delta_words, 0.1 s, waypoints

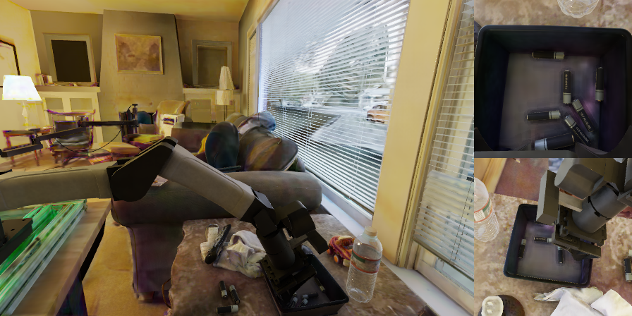R 119 469 475, 43 88 19, 28 7 -96, 55. Camera 500, 1 26 97, 100 -3 0

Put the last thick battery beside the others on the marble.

R right 5 away 1 tipright 1
